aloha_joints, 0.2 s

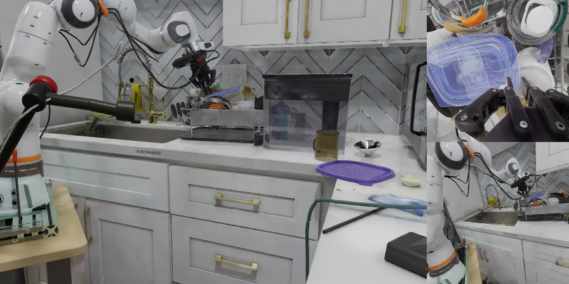R joints 9 18 5 -88 -16 123 -11, 721 129 183, 31 -13 -94, -48 83 -28, 20. Camera 41 -1202 252, 46 87 -19, 88 -47 0
[0.160, 0.321, 0.089, -1.540, -0.283, 2.149, -0.187, 0.23]

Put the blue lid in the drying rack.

[0.162, 0.296, 0.092, -1.537, -0.278, 2.121, -0.191, 0.22]
